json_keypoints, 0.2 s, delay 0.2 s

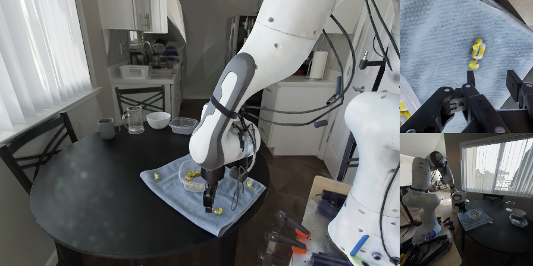R 402 107 51, 0 4 -100, -37 93 4, 40. Camera 139 569 548, 51 -76 -41, -83 -56 2
{"arm": {"points": [402.4, 102.7, 170.8, 413.4, 79.6, 49.8, 391.4, 135.3, 52.0]}}

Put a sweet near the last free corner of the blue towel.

{"arm": {"points": [379.7, 92.4, 189.4, 382.7, 64.7, 68.9, 376.4, 124.1, 69.9]}}
